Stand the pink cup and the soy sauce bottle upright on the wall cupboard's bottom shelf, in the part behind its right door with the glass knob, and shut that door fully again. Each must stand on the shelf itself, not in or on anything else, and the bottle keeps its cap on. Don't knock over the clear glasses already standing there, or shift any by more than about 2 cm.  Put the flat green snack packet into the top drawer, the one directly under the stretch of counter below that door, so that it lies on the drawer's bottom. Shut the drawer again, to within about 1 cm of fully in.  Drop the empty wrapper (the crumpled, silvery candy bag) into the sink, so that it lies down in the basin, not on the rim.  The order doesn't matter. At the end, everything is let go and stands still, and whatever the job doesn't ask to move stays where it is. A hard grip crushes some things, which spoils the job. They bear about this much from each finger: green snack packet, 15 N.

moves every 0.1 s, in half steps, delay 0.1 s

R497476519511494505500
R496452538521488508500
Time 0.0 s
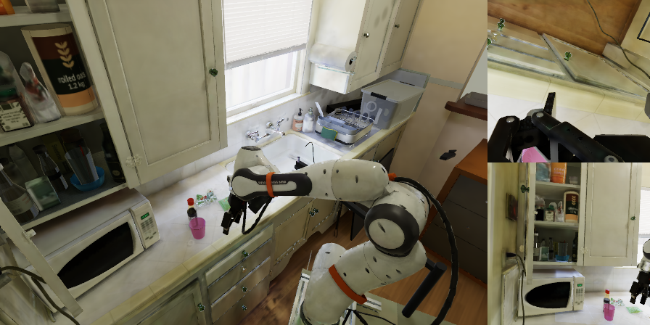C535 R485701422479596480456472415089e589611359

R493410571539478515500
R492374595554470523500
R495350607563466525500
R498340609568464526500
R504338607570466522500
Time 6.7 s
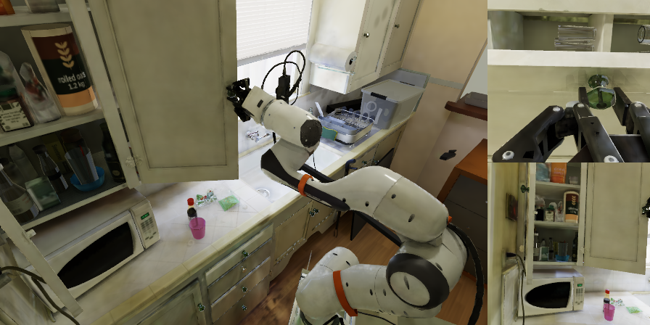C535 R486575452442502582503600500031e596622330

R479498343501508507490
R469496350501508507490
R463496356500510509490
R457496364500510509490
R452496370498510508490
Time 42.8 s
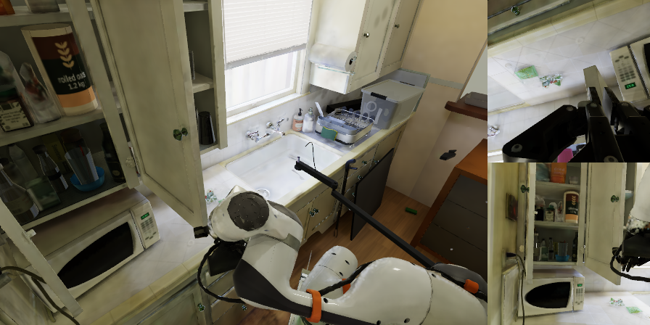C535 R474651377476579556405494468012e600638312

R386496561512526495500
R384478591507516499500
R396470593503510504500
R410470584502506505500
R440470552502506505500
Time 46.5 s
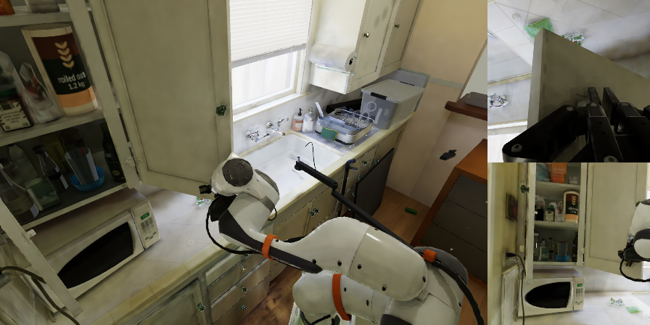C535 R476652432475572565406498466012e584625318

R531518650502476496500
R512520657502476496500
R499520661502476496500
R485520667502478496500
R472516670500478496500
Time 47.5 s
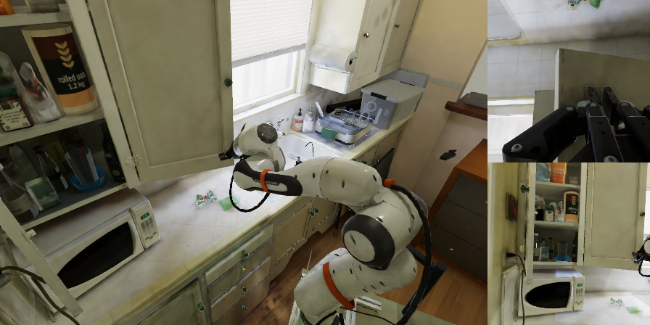C535 R478655487458567561418499443012e574609353

R425510626501482498500
R429510608501484498500
R435508593501486498500
R443508577501490498500
R449506566500492500500
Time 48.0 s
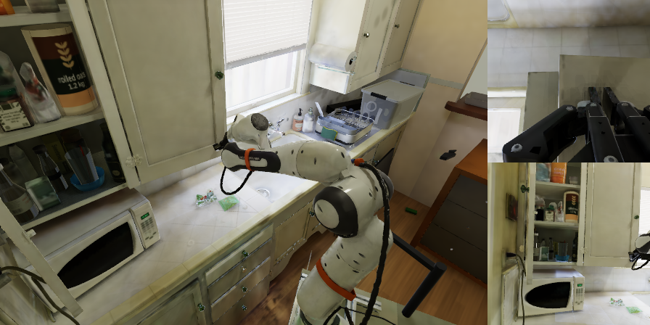C535 R469656504453567558422500437012e563607370

R455508553498492499500
R459508546498494499500
R468508533499494497500
R475510523497496496500
R480510517497496496500
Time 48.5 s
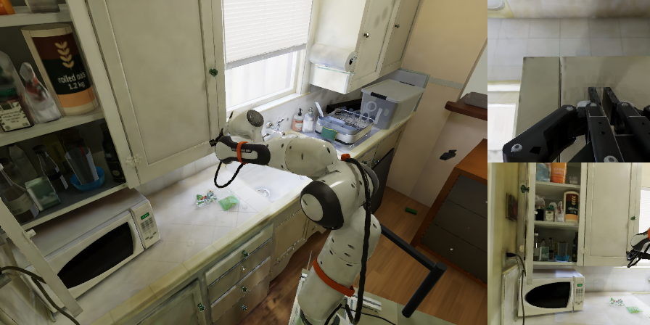C535 R465655510452566558423500436012e558608375

R483512512
R484512510496496498500
R484512510496496498500
R487512509
R489508508
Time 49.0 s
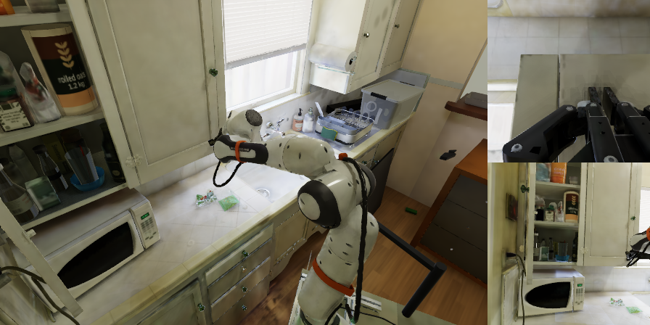C535 R463656510451566557424500435012e557608376

R493506505
R493506505
R493506505
R493506505
R512506486
R530506464
R545532447
R558560431502500496500
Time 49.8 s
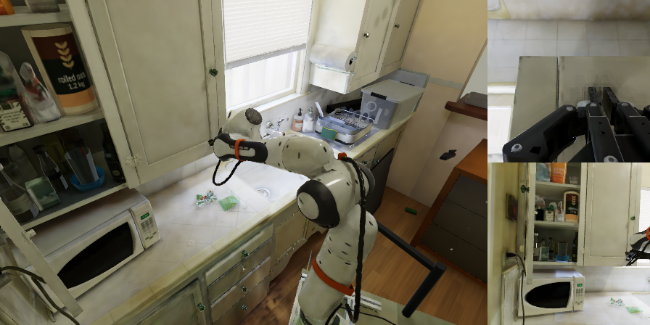C535 R464657510451567556424499434012e557608376

R548592441505498494512
R533616456507496490512
R503638486510494485522
R478650511511494483514
R462658535514494482525
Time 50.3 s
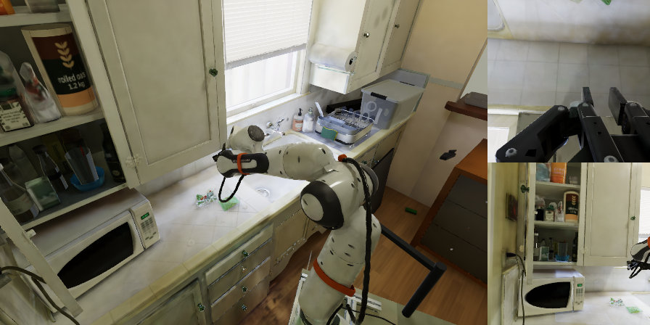C535 R467675505454570555426505433028e556609376

R454662551514494482517
R450662558514492480526
R448656563514490480521
R445652564516482481525
R448648563516474481516
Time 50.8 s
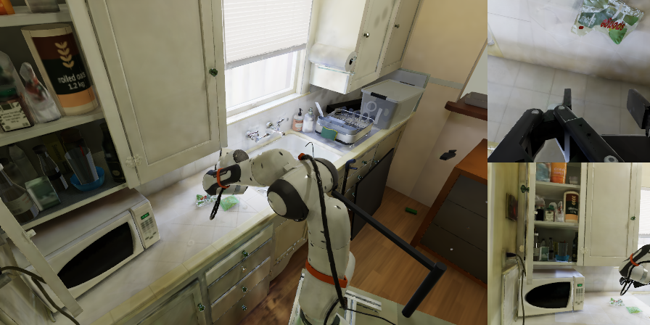C535 R457711512460572556434520428063e538618393

R455632553514462482525
R461612545513450484519
R470574528512438486510
R477542515513426488500
R485512495510420489500
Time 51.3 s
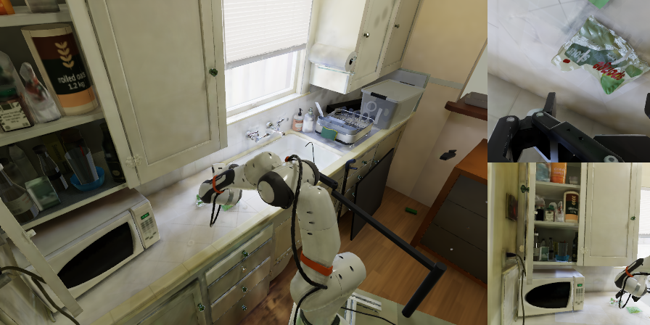C535 R450736517453576545465530411089e538630413

R489492481507416490500
R490482470507414490500
R490480463507414490500
R479488467506420492500
R471496474505428491500
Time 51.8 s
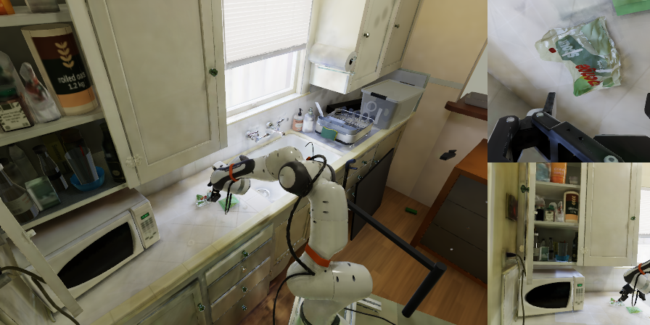C535 R450737514442579519512531406089e552636424

R451510491505444494500
R436520506505458494500
R436522515505474496500
R441522519505484496500
R462512517505492496500
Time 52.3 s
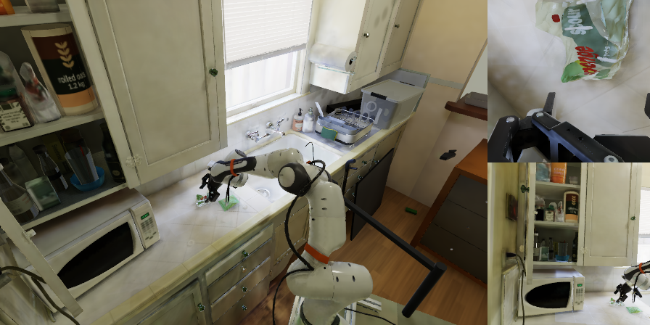C535 R442741513440580501540531414089e552644430

R480502512506496496500
R495492509506496496500
R503488504505498494500
R504486502505498494500
R505488498505498494500
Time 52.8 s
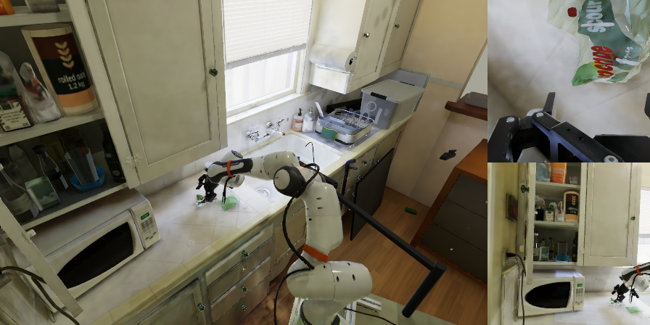C535 R438743515440580500541532415089e549649433

R504490497503498495500
R503490495
R503490495
R503492495
R503494495
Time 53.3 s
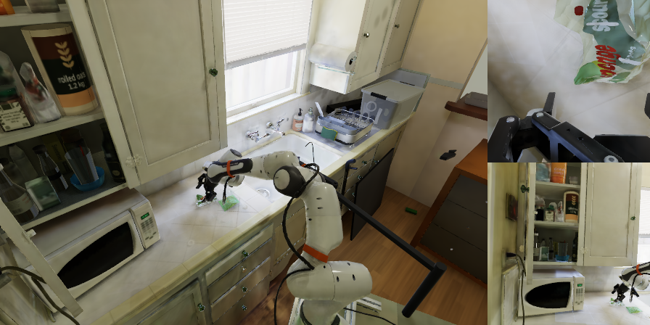C535 R438742515441581501544533416089e549648433

R505498496
R505502496
R505504496
R505504496
R504504497
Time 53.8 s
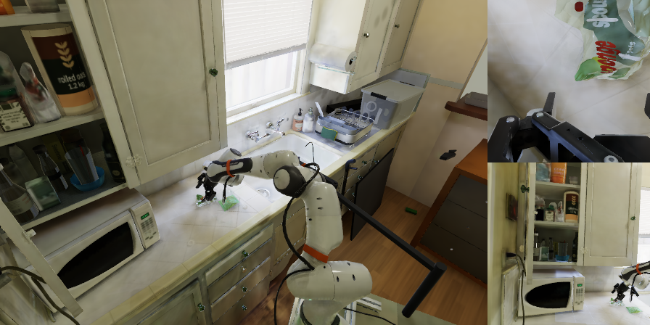C535 R438741515441581501543532416089e549648432

R504502497
R504500500
hold
hold
hold
hold
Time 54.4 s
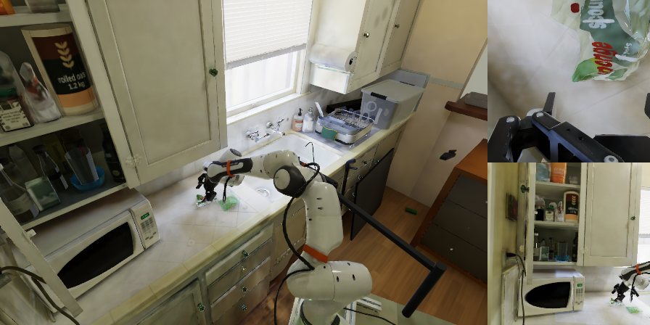C535 R438742514442581500543532416089e549647432

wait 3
R499522502502496501500
R502544501502490501500
R501558503502490501500
R495564504503492504500
R492550507503494504500
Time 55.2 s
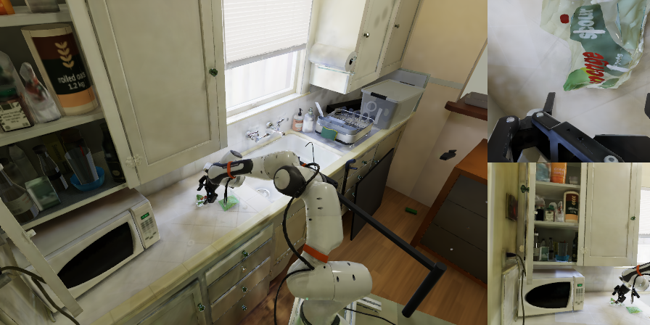C535 R440746513443582499545531416089e549648433

R487534509503496504500
R486518511504496505460
R485510512504496505460
R485508512504496505460
R486510511504496505463
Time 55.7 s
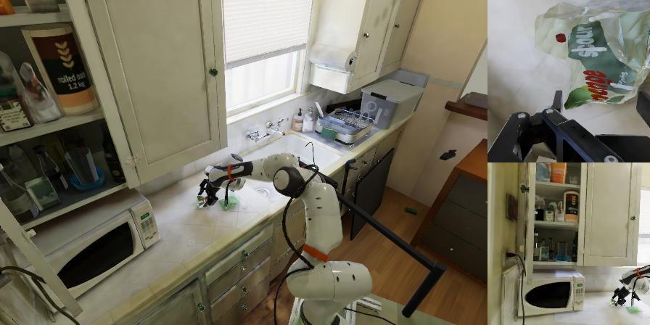C535 R440750513443582499545530416072e549650434

R484510510503496504473
R485510508501496503477
R487508507501498503477
R492510503499498502477
R502482496
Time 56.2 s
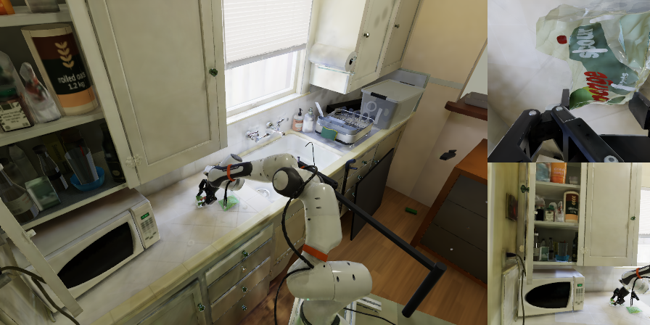C535 R438750515441581499546533418063e549651434

R512454490
R528428485498502499490
R548404480
R581412499498514495490
R610428513497522492490
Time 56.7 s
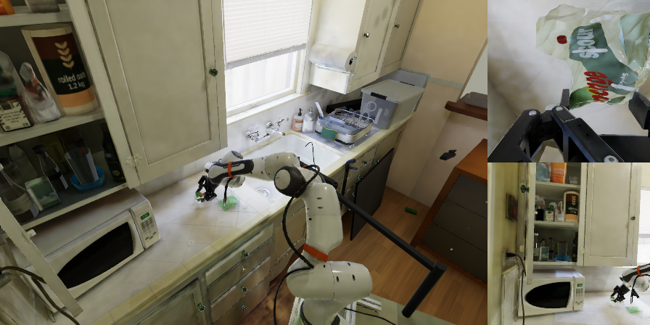C535 R439743517440580502545536418063e551650434

R637458540496536491490
R652478564496546491490
R659492581496554489490
R658494587498558490490
R654492590498560490490
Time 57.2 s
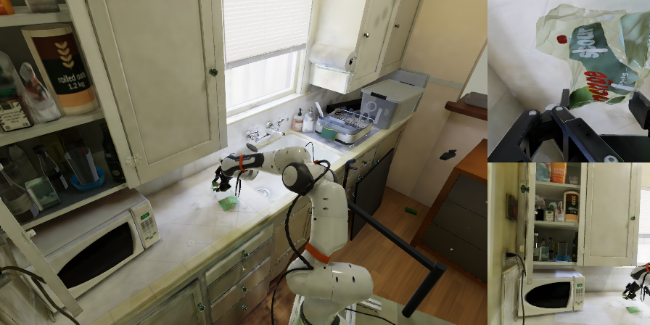C535 R465738534446582518526536410063e557643431

R649486591499560493490
R647484595499560493490
R642480599501560494490
R640480605500560496490
R636480607502560496490
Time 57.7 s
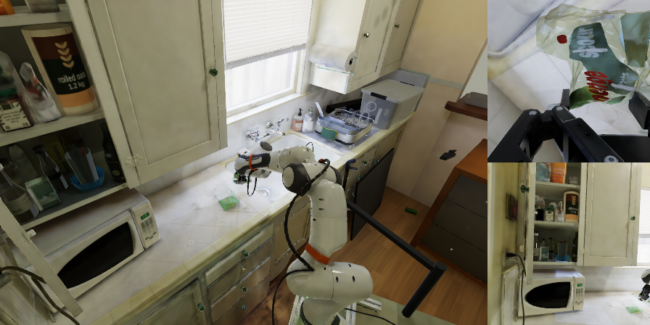C535 R491740552459584535499538407063e558643431

R635482614502560496490
R635488618504558497490
R628512614502554496490
R623532607500550496490
R604570582495540497490
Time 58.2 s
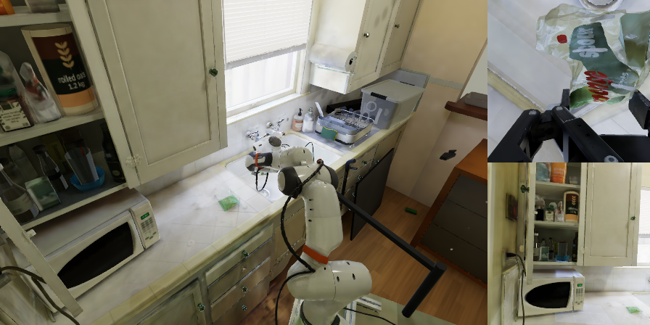C535 R520739574478585549468541415063e555650434

R587596558490532497490
R562606532487522498490
R546604516486516497490
R529578508487512498490
R520552506491510500490
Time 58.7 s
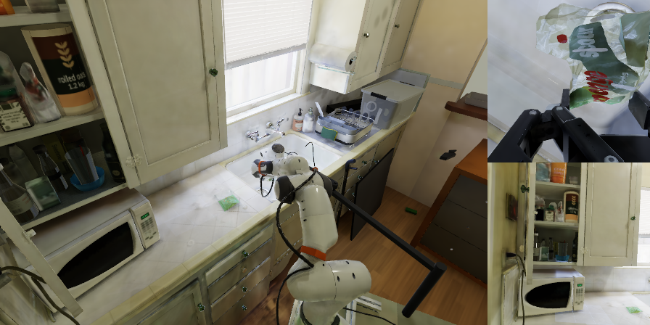C535 R531760579487588546461538416063e555664440

R515522505493508501490
R513502505495508502490
R513490505495508502526
R514488503495508502526
R515490501495508502526
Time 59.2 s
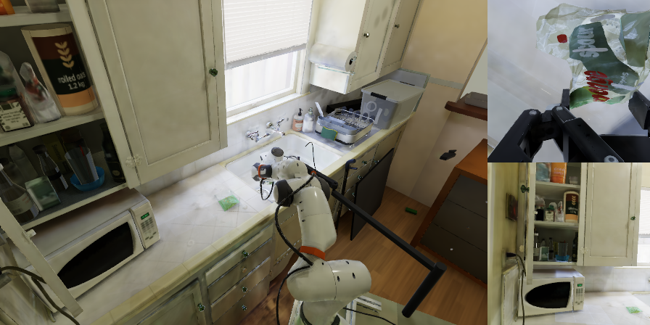C535 R531764580487588545461537416070e554668442

R516492499495508502518
R513494500497508501509
R510496498497506501500
R505498498
hold
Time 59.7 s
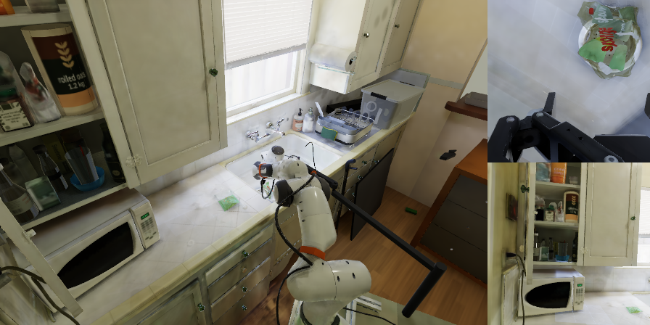C535 R533763580488589544458535416089e554669442

hold
hold
hold
R501468498
R501438498
R497396485
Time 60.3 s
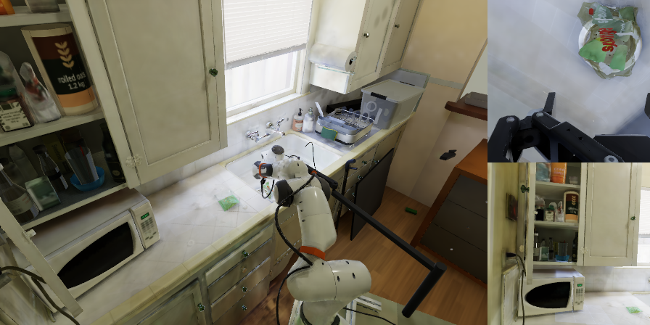C535 R533761581488589544458535417089e554666441

R494362472496500503500
R482364430493502505500
R473380390490504511500
R458408344486506515500
R449428310482508518500
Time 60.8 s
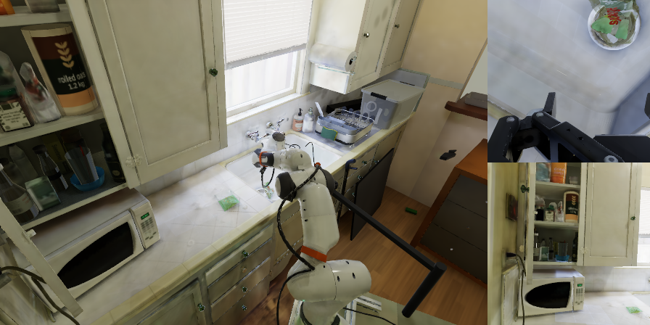C535 R531740577487589544456534417089e555653436

R445440290481508520500
R447442282483510520500
R457450276485512521500
R467460274486514524500
R481478273486514524500
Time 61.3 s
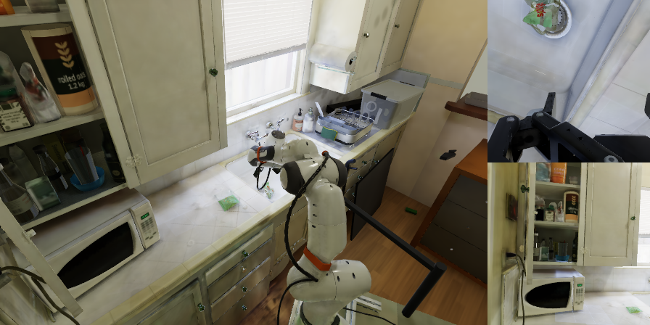C535 R519729548478591534448519416089e555629418

R494492273486516524500
R514512278486514524500
R527526283488514523500
R541544292489514521500
R550554301489516521500
